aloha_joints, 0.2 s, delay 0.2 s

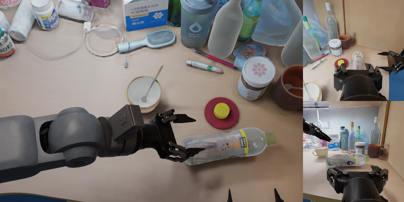R joints -113 67 24 120 10 15 8, 325 -197 62, 96 17 -21, 17 -98 0, 103. L joints 1 -35 54 -122 -66 27 -2, 405 -53 145, 33 -75 -57, -91 -41 1, 68. Camera 122 4 941, 40 7 -91, 16 -99 0
[0.014, -0.603, 0.943, -2.123, -1.148, 0.467, -0.033, 0.66, -1.972, 1.175, 0.419, 2.101, 0.183, 0.263, 0.137, 0.99]

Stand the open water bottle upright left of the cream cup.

[-0.303, -0.900, 1.120, -1.976, -1.466, 0.726, -0.200, 1.00, -1.972, 1.175, 0.419, 2.101, 0.183, 0.263, 0.137, 1.00]
